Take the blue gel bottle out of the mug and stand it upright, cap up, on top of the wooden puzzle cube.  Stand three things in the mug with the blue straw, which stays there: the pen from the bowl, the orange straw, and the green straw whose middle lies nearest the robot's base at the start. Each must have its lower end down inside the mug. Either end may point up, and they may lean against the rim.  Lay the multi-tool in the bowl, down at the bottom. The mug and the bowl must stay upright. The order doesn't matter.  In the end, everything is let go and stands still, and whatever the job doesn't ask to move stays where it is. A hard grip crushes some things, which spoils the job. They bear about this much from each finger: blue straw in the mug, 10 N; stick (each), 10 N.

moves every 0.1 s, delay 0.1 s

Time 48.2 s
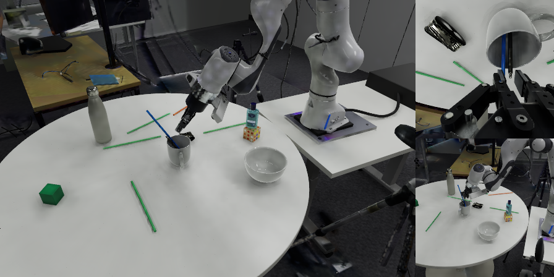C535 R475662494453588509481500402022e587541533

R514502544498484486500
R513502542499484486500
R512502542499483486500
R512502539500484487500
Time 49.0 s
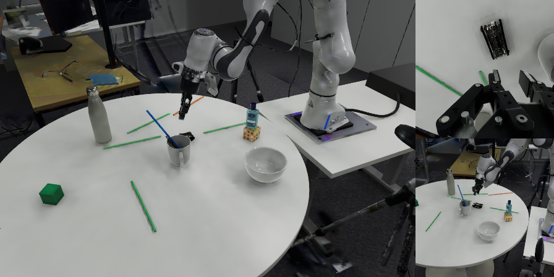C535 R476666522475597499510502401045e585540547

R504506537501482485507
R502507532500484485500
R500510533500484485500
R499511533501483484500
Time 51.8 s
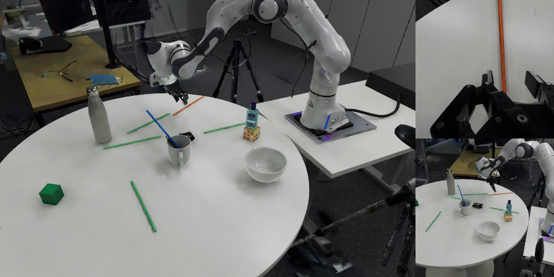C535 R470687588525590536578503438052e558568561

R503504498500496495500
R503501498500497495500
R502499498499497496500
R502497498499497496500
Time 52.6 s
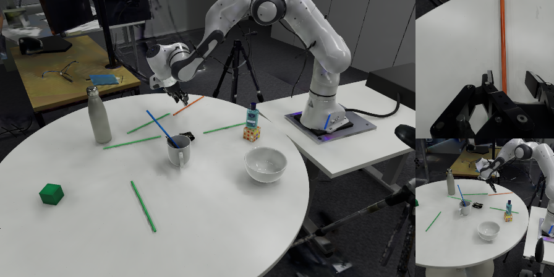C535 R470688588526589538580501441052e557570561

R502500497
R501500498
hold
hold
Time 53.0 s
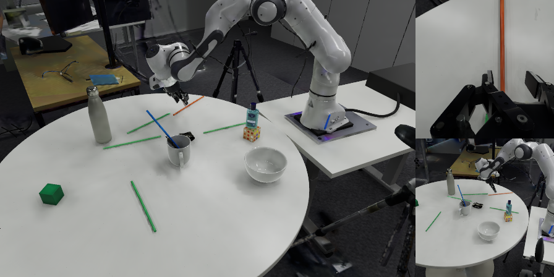C535 R470688588527588538581500442052e557570561

R499505498
R497510497498501500500
R497515498
R497517498
R497516499
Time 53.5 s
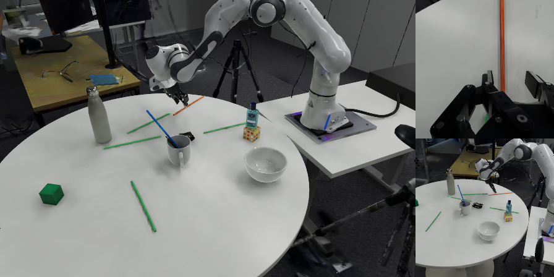C535 R470691588528589537581499441052e556572561

R496514498
R495510499
R495509499
R495509499
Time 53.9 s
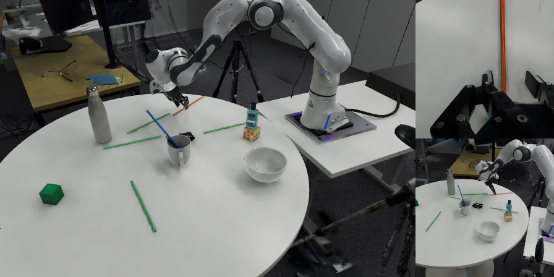C535 R471694588529588537581498441052e555574561

R495508499
R495507498
R495507498
R495506498499500503500
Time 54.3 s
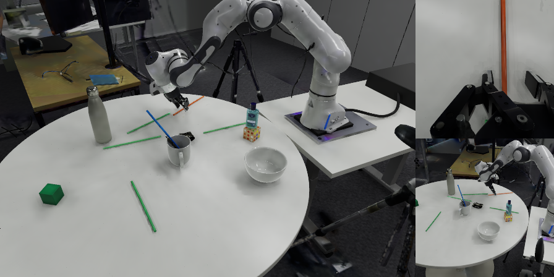C535 R471696588530588537581498441052e554575561

R495506499499500503500
R495505499499500503500
R495504499499500503500
R494503499499500503500
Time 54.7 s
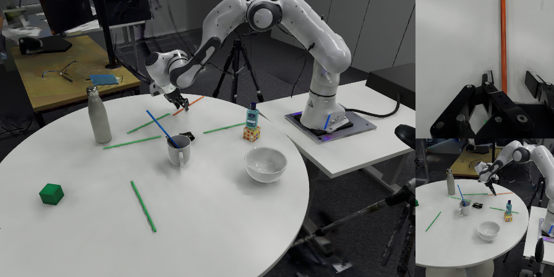C535 R471696588530588537581497441052e554575561

R494503499499500503500
R496503499
R498502499
hold
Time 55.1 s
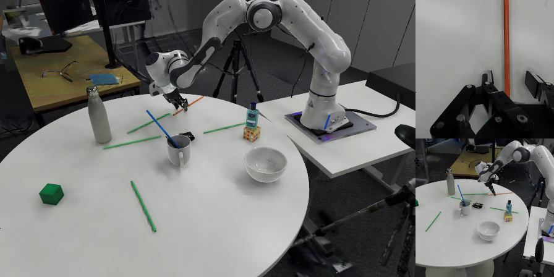C535 R469697587528589536581499441052e554576561

hold
hold
hold
R501500500500501500460
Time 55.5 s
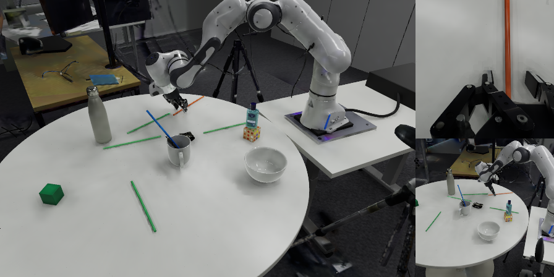C535 R469697587527589536581499441052e554576561

R501500500500501500460
R502500500500500500460
R503501499500500500470
R504502499500500499480
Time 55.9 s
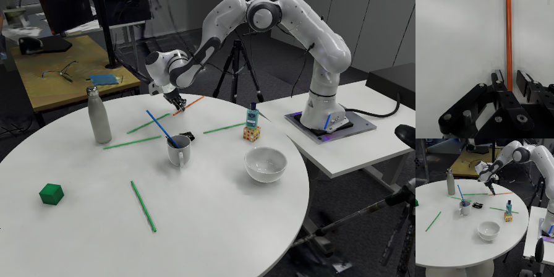C535 R468697588527589536581500441017e554576561

R504502498500500499490
R504502498
R504502498
R504502498
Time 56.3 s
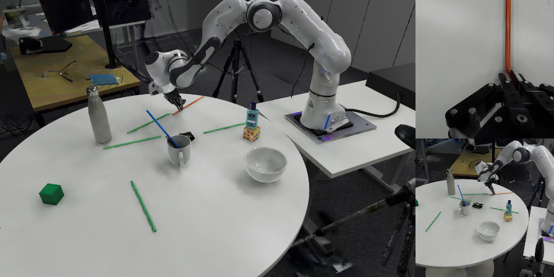C535 R468697588527589536581500441008e554575561

R504502498
R504502498
R504502498
R504502498
R504497498
R504492498
R503476491497503501500
R501460484495507503500
R498444469492511506500
R498434458489515508500
R504448466492512506500
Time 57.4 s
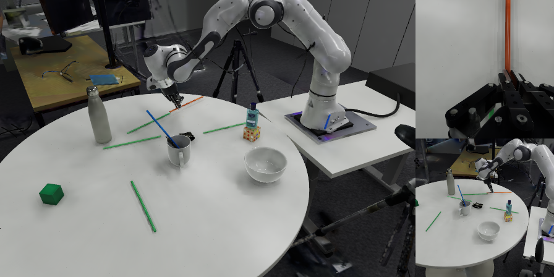C535 R465687581523594527575500434008e556571561

R510465480496507502500
R514483493499504499500
R514493498499502498500
R513496499
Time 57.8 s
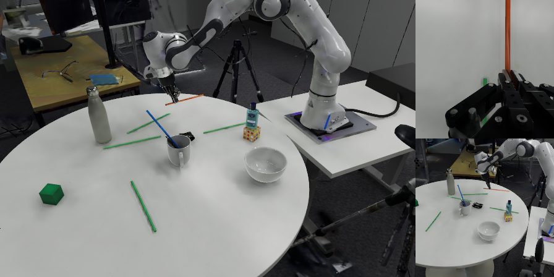C535 R464680576521595522572500431008e559566560

R510494499
R508492499
R506492499
R504493500
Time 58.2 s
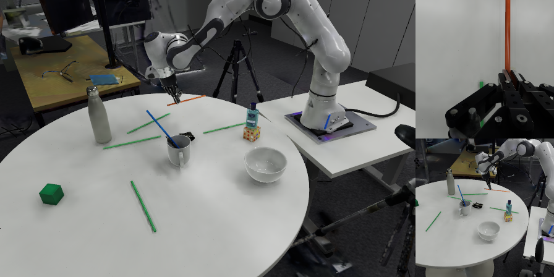C535 R467679576522595521571499430008e560565561

R502497500
hold
R499502501
R499502501
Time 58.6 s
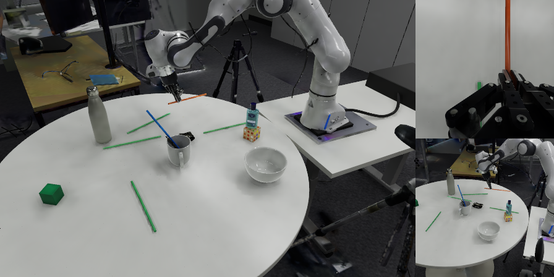C535 R467678575523595521571498430008e561563561

R498502501
R498502501
R498502501
R498502501
R498501501
R498502501
R498502501
R498501501
R498501501
R498501501
R498501501
R498501501
R497501501
R497500501
R497500501
R497500501
R497500500
R498500500
hold
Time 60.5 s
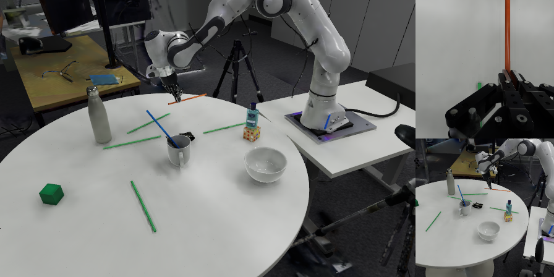C535 R467678576523595521571499430008e561564561

hold
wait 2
R499495494499502501500
R498490488498504503500
R495478472495508506500
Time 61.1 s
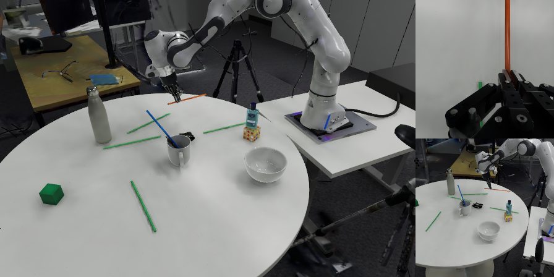C535 R466678575522595521570499429008e561563561

R493466457491512509500
R493455444488515512500
R494447439487517513500
R498446438488518514500
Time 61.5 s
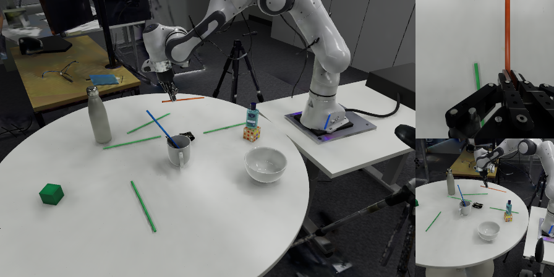C535 R460669562514598511561500421008e564560559

R501447438488518514500
R504450439489518515500
R505452440490518515500
R506453440491518516500
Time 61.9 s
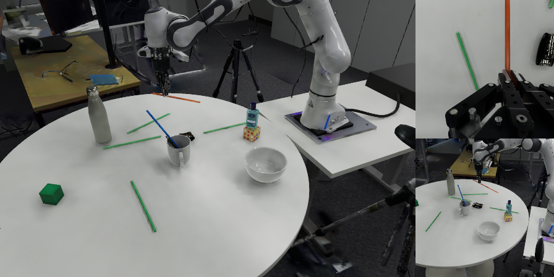C535 R455653544499600500546500411008e570552555

R507453441491518516500
R507454441492518516500
R508455442492519516500
R507456442493519516500
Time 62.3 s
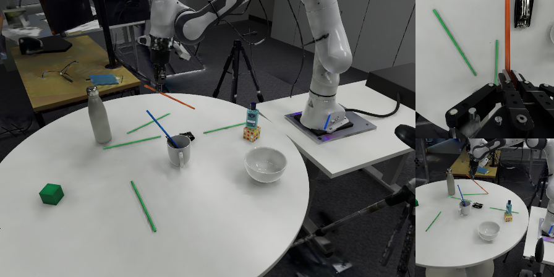C535 R451639525481598495529501404008e578545550

R507457442494519516500
R506459444496518516500
R505461446498518517500
R505469453499517515500
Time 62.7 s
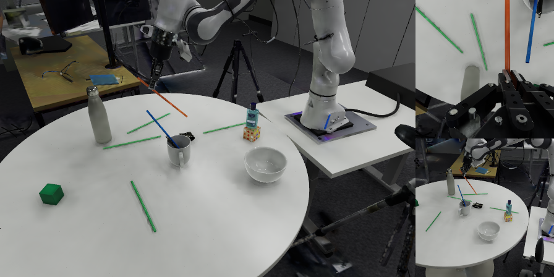C535 R449626505463593495511499401008e583542544

R505476459499515514500
R505483467499512512500
R504488479500509509500
R505497486500508507500
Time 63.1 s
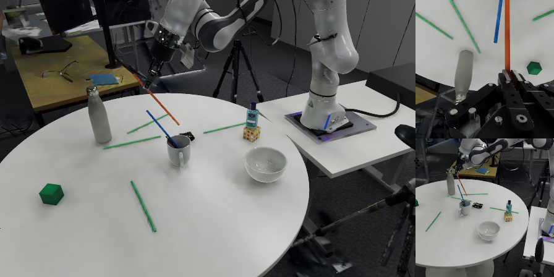C535 R449620490452587500498499400008e586541539

R505503490500507507500
R505506491500507506500
R506510492500505505500
R506511493500504504500
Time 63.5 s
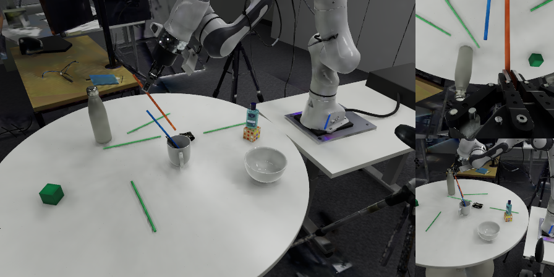C535 R449621486446584504491499400008e586541537

R505510495500503504500
R505510498500503503500
R505511501500502503500
R505511502
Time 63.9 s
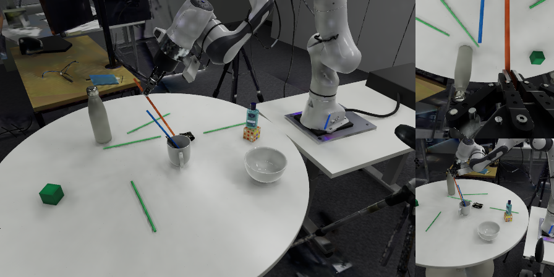C535 R450623483444583506488500401008e586542535

R506511503
R506508504
R506505504
R505503504
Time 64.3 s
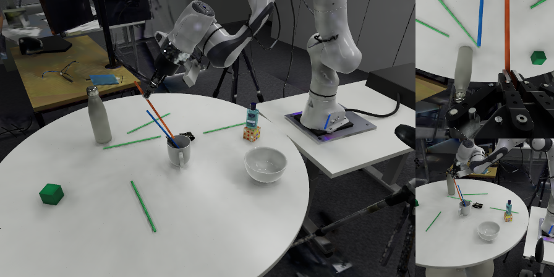C535 R450625483443582507488500401008e585542534

R505503503
R505503503
R505502503
R505501503
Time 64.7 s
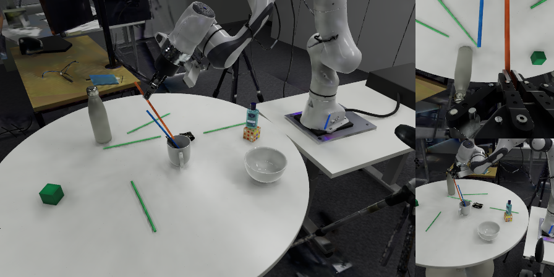C535 R450626484443582506488499401008e585542534

R504498503
R504497502
R503496502
R503497501
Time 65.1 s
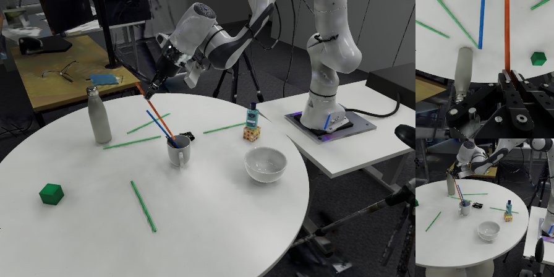C535 R451626484443582506488499401008e586542535

R502499501
hold
hold
hold
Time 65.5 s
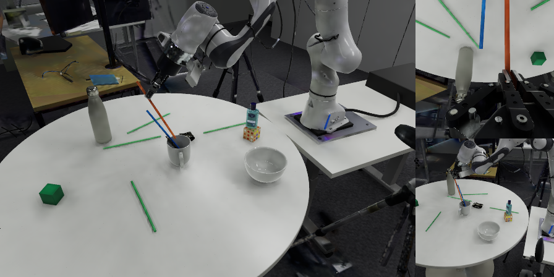C535 R451625484443582506488499401008e587541535

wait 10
R500508499
R502516498
R505530497
R507541496
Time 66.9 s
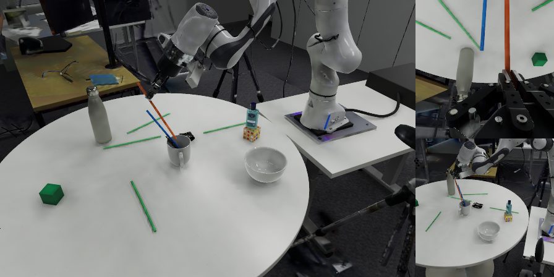C535 R452628485443582507487500401008e586542534

R505535496
R505536496
R504532497
R504531497
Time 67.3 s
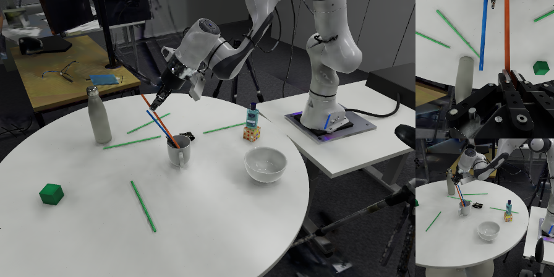C535 R454639484443582508487500401008e584543533

R503522498
R502519498
R501516498
R501516498
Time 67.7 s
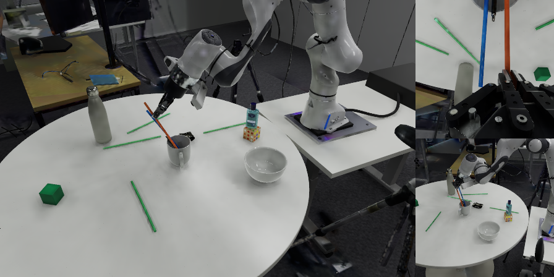C535 R456646484443582507487500401008e583545532

R502516497
R501514497
R501513498
R500509498
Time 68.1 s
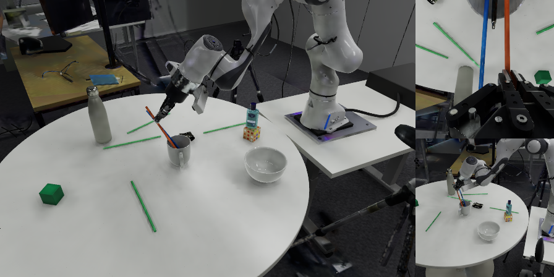C535 R456649483443582508487500401008e582546531

R500509498
R500510498
R500509498
R500507498
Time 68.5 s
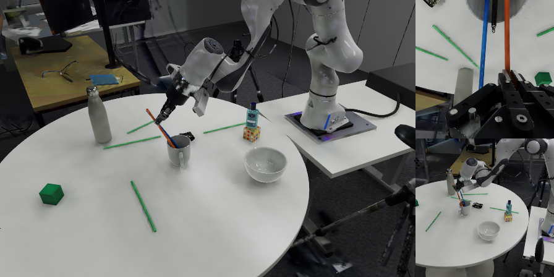C535 R457651483443582508487500401008e581546530

R499505498
R499503498
R499502499
R499502499500500501518
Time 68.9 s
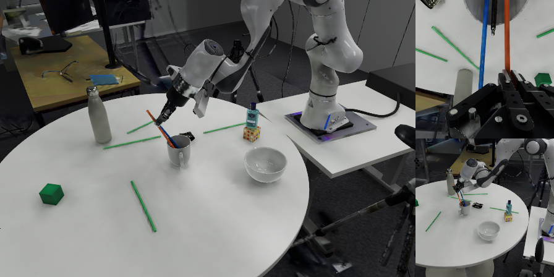C535 R457652483443582507488500401008e581546530

R499502499500500500518
R499501499500500500515
R499500499500500500505
hold
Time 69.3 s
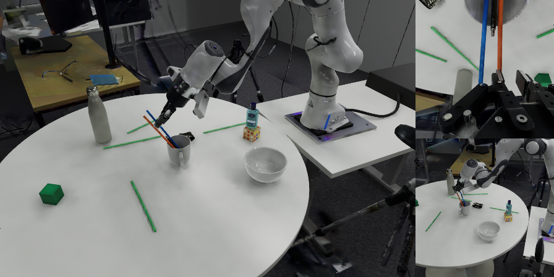C535 R457653483443582507488500401026e581547530

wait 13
R504496500
R507492499
R517483503500498498500
R526474507500497495500
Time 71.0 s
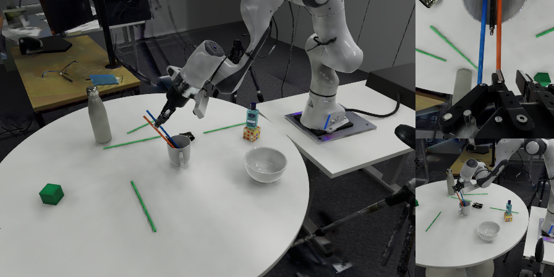C535 R457652482442581507488499401026e581546531

R533482520500492490500
R537495534500488485500
R534503536501489487500
R532512540502487486500
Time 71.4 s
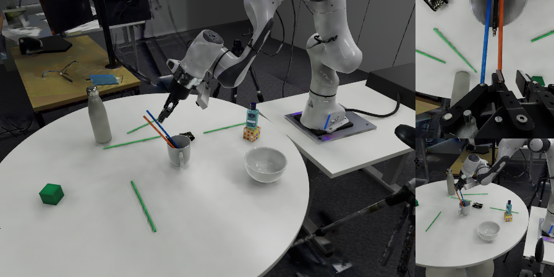C535 R461649488450587501495498400026e584543535

R532517538502485485500
R529514529501487487500
R528516532502486486540
R529518534503485485540
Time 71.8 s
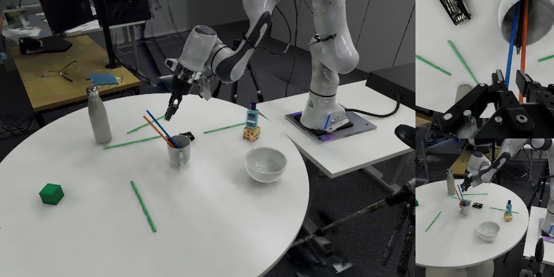C535 R465655498461592497506499400030e584542541

R527514527502487486540
R525517529503487486535
R525521530503485485525
R522519523502487487515
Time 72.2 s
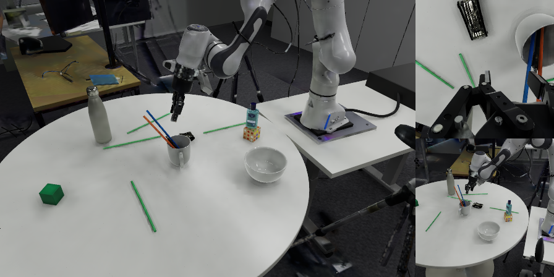C535 R470660507474596496518501402068e583542545

R520522523502487486506
R518523521502487486500
R515522518502487487500
R510515511501490490500
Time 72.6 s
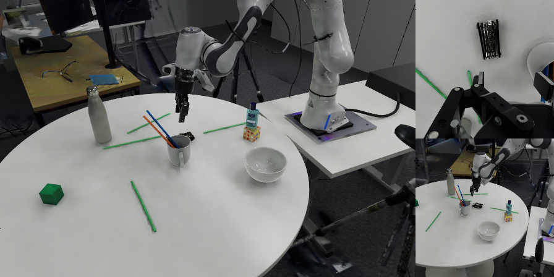C535 R475667516486599497529502404074e581543548

R507514507501491491500
R507512504501492492500
R507511504501492492500
R506510504501493493500
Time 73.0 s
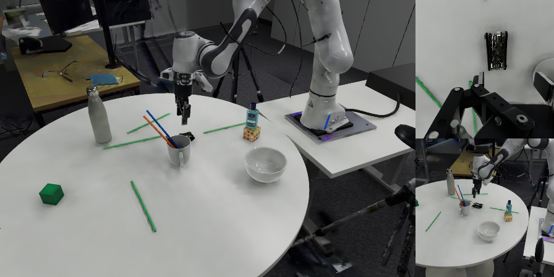C535 R476672518493600499534501406074e577545549

R505509505501494494500
R504507505500494495500
R504507504501495495500
R504507504501495495500
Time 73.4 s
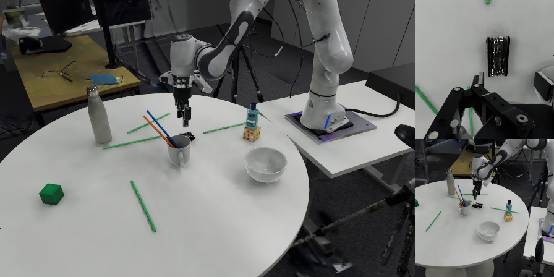C535 R476675519496600499538500407074e575547549

R504507503501495496500
R503504502501495496500
R503502502501496497500
R503499503501497498500
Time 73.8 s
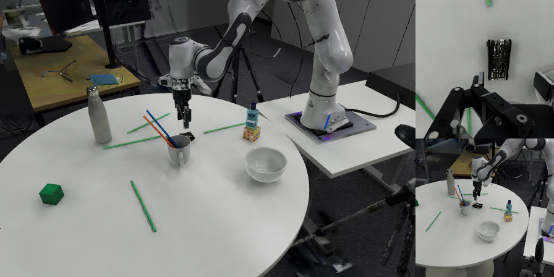C535 R477677519499600499539499408074e574548549

R503498503501497498500
R503498503501497498500
R503498503501497498500
R503498502501497498500
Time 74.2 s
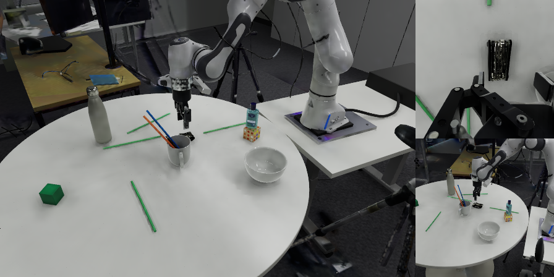C535 R477677520499600499540500408074e573549549

R502498501
hold
hold
hold
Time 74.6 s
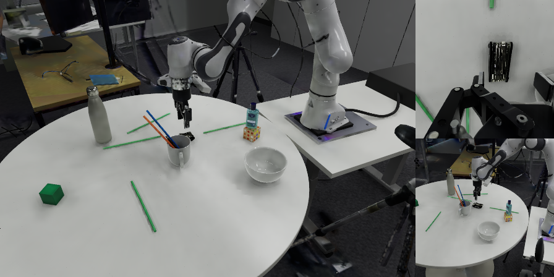C535 R477676520501600500542500409074e573549550

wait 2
R498508501500502500500
R496515502500503500500
R495528502500504501500
R494535502500504501500
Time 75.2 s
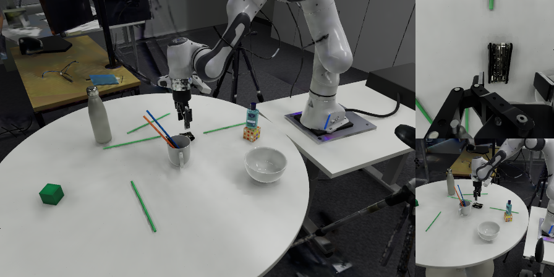C535 R478679520502600500542499409074e572550550

R493537502500504502500
R493528500500504503500
R492523499500503503500
R492518499501503503500
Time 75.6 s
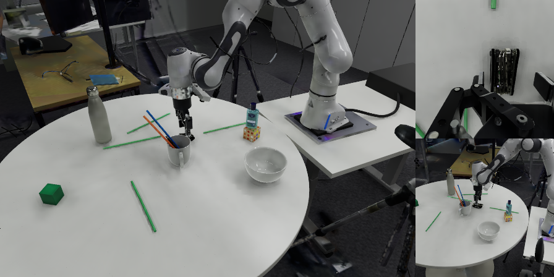C535 R478688521503600499541498409074e568554551

R492516499501503503500
R493515499501503503500
R493514499501503503500
R493513499501503504500
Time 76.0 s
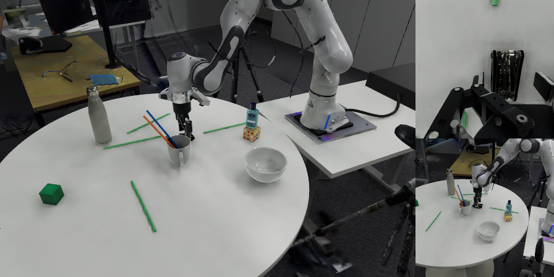C535 R478692521504600499541497409074e566556551

R493510499501503504500
R494510499501503504500
R494510499501503503500
R494508499501503503500
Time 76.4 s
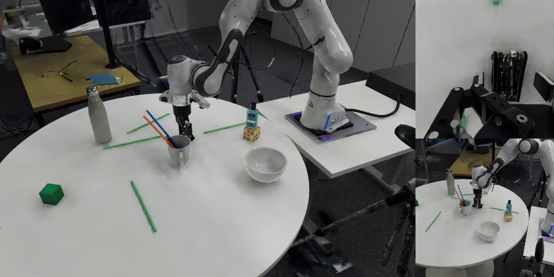C535 R478695521503600499541498409074e565558550

R494506499501503503500
R494504500501503503500
R494503500501503504500
R494503500501503504500
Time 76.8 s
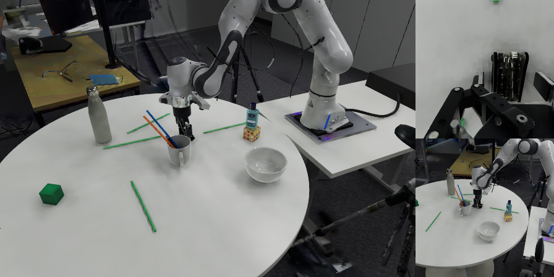C535 R477696521503600499541498409074e564559550

R496502499501503503460
R499502499501502501460
R501501500501501501460
R501500501500500500460
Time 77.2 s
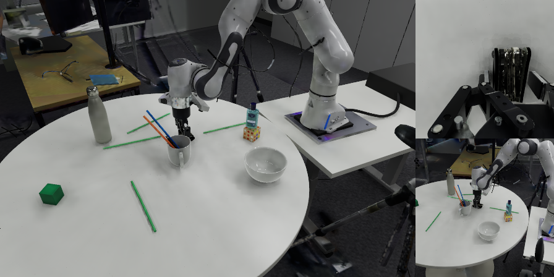C535 R476697520500600500539500408049e564559549

R501500502500500500460
R502500502500500500460
R502500502500500500460
R502500502500500500460
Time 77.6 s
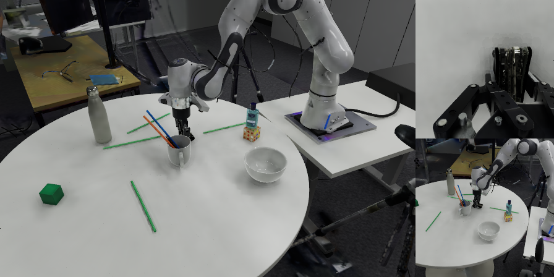C535 R476697520500600500539500408044e564559549

R502500502
R502500501
R502500501
R502500501
R502500501
R502500501
R502500501
R502500501
R502500501
R502500501
